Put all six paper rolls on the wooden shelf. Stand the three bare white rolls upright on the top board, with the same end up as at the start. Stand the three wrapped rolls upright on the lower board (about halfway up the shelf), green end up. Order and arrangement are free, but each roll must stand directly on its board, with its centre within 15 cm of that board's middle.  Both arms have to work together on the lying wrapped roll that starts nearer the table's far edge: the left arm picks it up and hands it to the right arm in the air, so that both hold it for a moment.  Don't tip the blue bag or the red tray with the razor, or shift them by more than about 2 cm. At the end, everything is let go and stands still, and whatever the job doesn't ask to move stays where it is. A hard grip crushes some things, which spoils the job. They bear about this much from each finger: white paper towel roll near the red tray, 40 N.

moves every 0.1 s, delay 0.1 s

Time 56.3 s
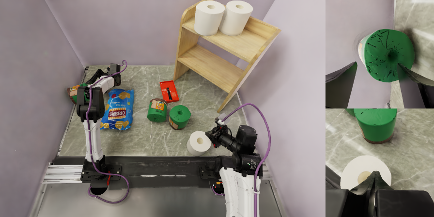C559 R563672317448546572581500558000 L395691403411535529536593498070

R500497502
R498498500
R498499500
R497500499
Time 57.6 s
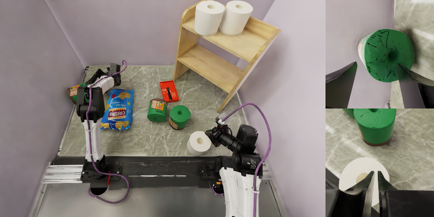C559 R564671318447544572580498560037 L395691403411535529536593498070

R498511498499486500532
R494513494500482501528
R493514492500481501516
R491512491500480501500
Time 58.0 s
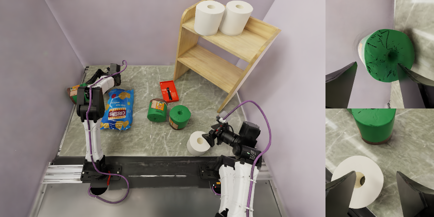C559 R566674320441546566574499567068 L395691403411535529536593498070

R490511491500480501500
R490510491501481501500
R492509491501482502500
R492507491501484502500
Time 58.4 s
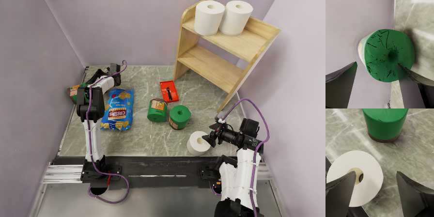C559 R565678320431547555562498578068 L395691403411535529536593498070

R492505491501486502500
R491502491501490502500
R491500490501493503500
R492498490500496503500
